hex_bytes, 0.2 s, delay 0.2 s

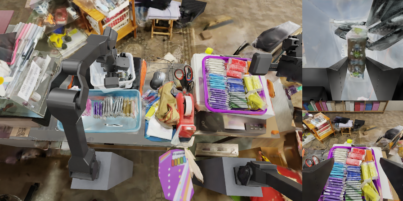R 393 432 327, 2 65 76, 100 0 -3, 86. L -165 682 417, 0 99 10, 11 10 -99, 30. Camera 790, 2 92 38, 100 -2 0

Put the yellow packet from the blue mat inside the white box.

8008008008008008000008017FB7FD80080080082F
